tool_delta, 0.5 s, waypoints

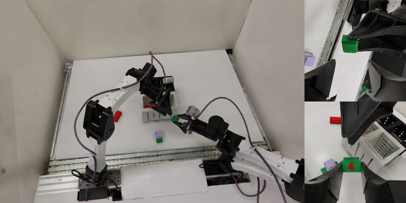R 98 781 389, -84 13 52, 50 -18 85, 31. L 53 760 417, 79 51 -35, 37 -84 -41, 62. Camera 966, -2 85 53, 100 2 0

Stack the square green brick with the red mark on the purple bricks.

R515498506500506496489 L500500500500500500501
